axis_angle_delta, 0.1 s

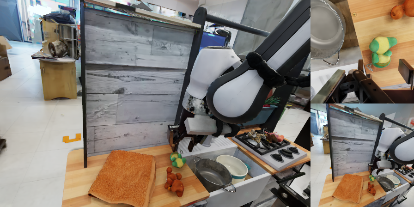R 611 190 179, 10 -2 -100, 16 99 0, 60. Camera 261 481 514, 84 -38 -38, -35 -92 15

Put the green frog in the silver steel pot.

position: -0.1 0.8 -2.0; rotation: 0.12 0.43 -0.90 12.4; gripper: 6.0
